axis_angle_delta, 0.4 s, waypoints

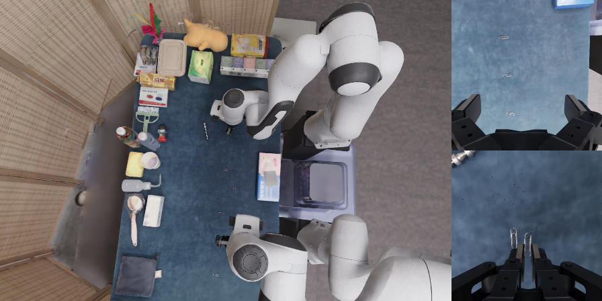R 403 -215 45, 0 0 -100, -21 -98 0, 7. L 338 245 326, 3 2 -100, -100 3 -3, 85. Camera 394 123 1225, 2 -18 -98, -99 -11 0

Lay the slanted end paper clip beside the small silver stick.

right position: 5.9 1.4 1.0; rotation: -0.39 0.15 0.91 0.8; gripper: 0.0
